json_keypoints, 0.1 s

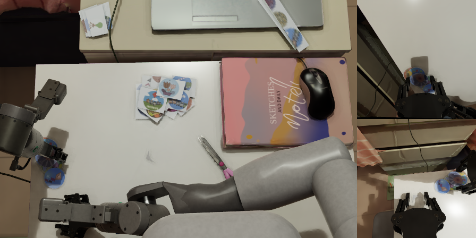R 144 296 26, 5 74 -67, 100 -7 0, 39. L 279 334 20, -1 0 -100, -32 -95 0, 55. Camera 121 49 1098, 21 0 -98, -2 -100 0
{"right": {"points": [137.8, 207.1, 106.6, 114.6, 297.9, 26.1, 173.7, 293.6, 26.0]}, "left": {"points": [279.7, 333.3, 139.8, 267.0, 298.4, 19.7, 291.3, 369.2, 19.9]}}

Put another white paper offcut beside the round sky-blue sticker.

{"right": {"points": [149.3, 190.9, 122.2, 124.3, 281.8, 41.7, 186.5, 277.4, 41.6]}, "left": {"points": [278.7, 332.2, 155.2, 265.6, 296.4, 35.1, 290.7, 368.9, 35.3]}}
